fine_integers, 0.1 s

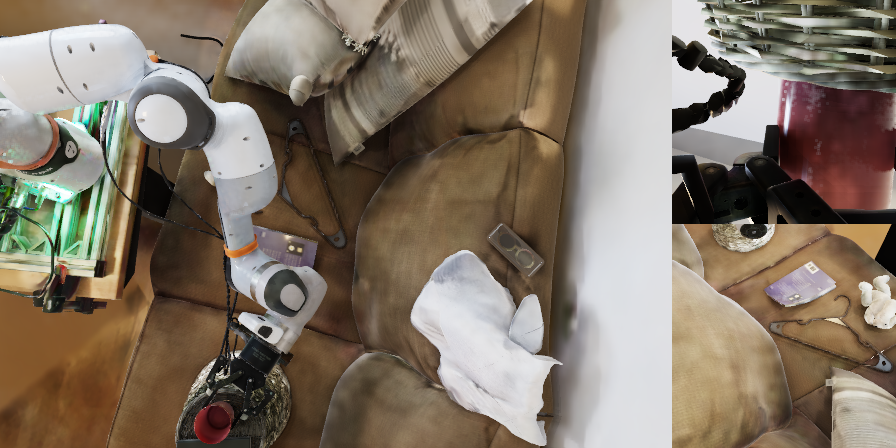R 402 -495 484, -46 -88 15, 88 -47 -2, 63. Camera 612 -225 1406, -2 15 -99, 100 10 0
40181,-49516,48435,14150,8739,-16621,6343

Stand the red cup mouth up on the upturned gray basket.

40013,-49402,48451,14041,8735,-16668,2361
